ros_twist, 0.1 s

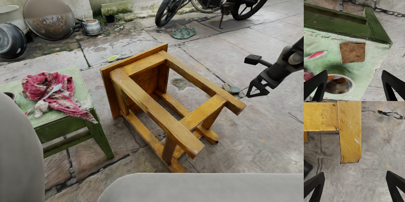R 511 -349 445, 19 18 -97, 65 -76 -1, 85. L 287 547 532, 14 13 -98, -67 74 0, 75. Base. Camera 64 60 845, 69 0 -72, 0 -100 0

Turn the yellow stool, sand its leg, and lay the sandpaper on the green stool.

finished: true
